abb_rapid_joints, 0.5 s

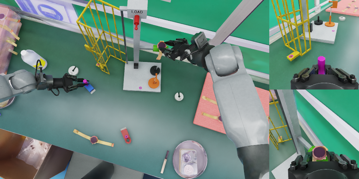R joints 33 43 -76 67 68 -25 -43, 686 -148 257, 35 61 -72, 87 -49 1, 37. L joints -11 -27 86 -89 -60 -11 20, 480 170 62, 40 -74 -54, -88 -47 0, 17. Camera 295 -137 997, 23 7 -97, 28 -96 0
T_ROB_R: MoveAbsJ [33.2,43.1,-75.9,67.4,67.6,-25.0,-43.3], vmax, fine, tool0;
T_ROB_R: g_MoveTo 37.1;
T_ROB_L: MoveAbsJ [-10.9,-26.8,85.6,-88.8,-60.0,-11.1,20.4], vmax, fine, tool0;
T_ROB_L: g_MoveTo 16.7;

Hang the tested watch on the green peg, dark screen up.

T_ROB_R: MoveAbsJ [33.3,43.3,-77.2,67.4,68.4,-24.3,-42.7], vmax, fine, tool0;
T_ROB_R: g_MoveTo 0.0;
T_ROB_L: g_MoveTo 0.0;
